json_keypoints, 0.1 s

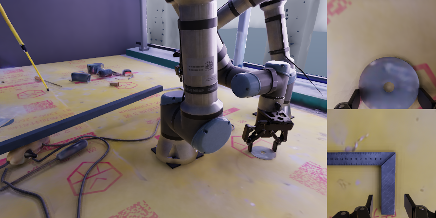R 545 -172 71, 0 0 -100, -14 -99 0, 51. L -162 24 0, 0 0 -100, 55 84 0, 87. Camera -581 729 477, 77 -51 -39, -55 -84 0
{"right": {"points": [544.9, -171.4, 191.1, 549.8, -136.4, 71.1, 539.6, -206.9, 71.2]}, "left": {"points": [-162.0, 23.8, 120.1, -132.9, 69.3, 0.3, -191.5, -20.7, 0.0]}}

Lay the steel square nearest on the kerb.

{"right": {"points": [558.1, -175.8, 169.8, 563.2, -140.4, 49.8, 552.9, -211.3, 49.9]}, "left": {"points": [-162.0, 23.8, 120.1, -132.8, 69.4, 0.2, -191.6, -20.8, 0.0]}}
